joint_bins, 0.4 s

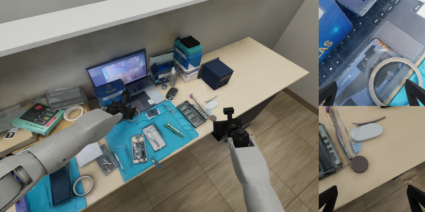R joints 7 -9 1 98 0 -39 0, 589 -284 81, 78 -7 -62, 4 -99 15, 89. L joints 36 45 -63 -80 63 31 -20, 684 256 64, 64 -7 -77, -29 -94 -16, 89. Torso joints -205. Base. Camera 159 61 816, 59 0 -81, 0 -100 0

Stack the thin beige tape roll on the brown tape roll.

128 128 128 128 128 128 126 253 128 128 128 128 128 128 128 253 128 128 128 128
